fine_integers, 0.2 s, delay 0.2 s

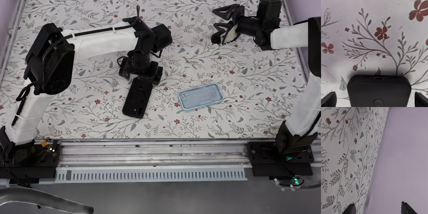R 458 -225 121, 59 74 -32, 21 24 95, 53. L 260 44 27, -2 3 -100, -28 -96 -2, 94. Camera -196 -1 798, 42 -2 -91, -2 -100 2
45820,-22508,12138,7672,21530,15498,5290,25994,4419,2682,-30817,4381,378,9427

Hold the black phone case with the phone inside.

45820,-22507,12139,7660,21555,15477,5342,26473,3921,1528,-31021,4410,193,9480
